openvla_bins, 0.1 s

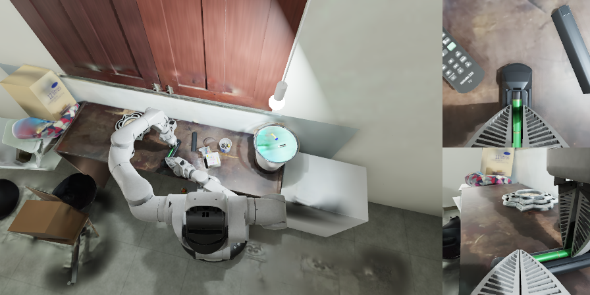R -347 77 1514, -75 -31 59, 60 -70 39, 0. L -318 -5 1564, 3 40 92, 93 32 -17, 13. Camera 1403, 1 -49 -87

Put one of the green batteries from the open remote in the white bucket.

128 128 128 128 128 128 0 128 128 128 128 128 128 27
